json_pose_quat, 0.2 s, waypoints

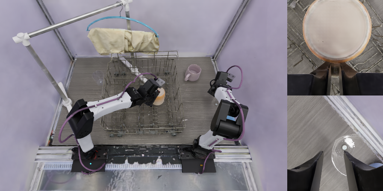R 345 -475 93, 44 -51 -74, -70 -71 8, 42. L 279 -55 144, 50 -43 -75, -65 -76 0, 13. Camera -164 -9 970, 50 0 -87, -1 -100 -1
{"right": {"position": [0.345, -0.475, 0.093], "rotation": [0.168, 0.869, -0.339, 0.318], "gripper": 0.042}, "left": {"position": [0.279, -0.055, 0.144], "rotation": [0.124, 0.879, -0.324, 0.328], "gripper": 0.013}}

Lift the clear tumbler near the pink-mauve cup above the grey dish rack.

{"right": {"position": [0.351, -0.477, 0.075], "rotation": [0.158, 0.870, -0.334, 0.327]}, "left": {"position": [0.280, -0.059, 0.106], "rotation": [0.122, 0.880, -0.322, 0.326], "gripper": 0.000}}
